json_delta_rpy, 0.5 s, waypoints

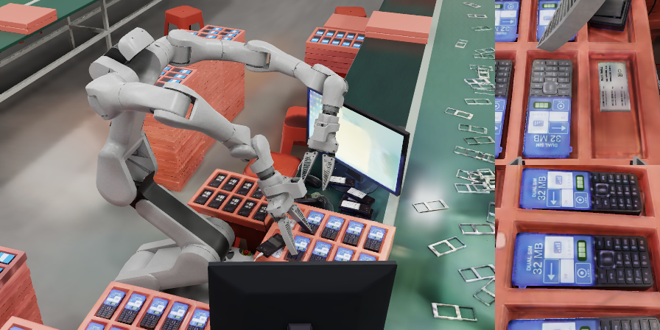R 615 -151 105, 52 -12 -85, -9 -99 9, 119. L 598 63 175, -4 -50 -86, -100 7 0, 64. Camera 884 -1409 1266, -28 78 -56, 94 34 0

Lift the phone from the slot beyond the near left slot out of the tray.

{"right": {"position": {"x": 0.3, "y": -0.1, "z": -10.2}, "rotation": {"roll": 0.0, "pitch": -0.1, "yaw": 0.3}}, "left": {"position": {"x": 0.1, "y": 0.0, "z": 0.0}, "rotation": {"roll": 0.0, "pitch": -0.1, "yaw": 0.0}, "grip": 0.53}}
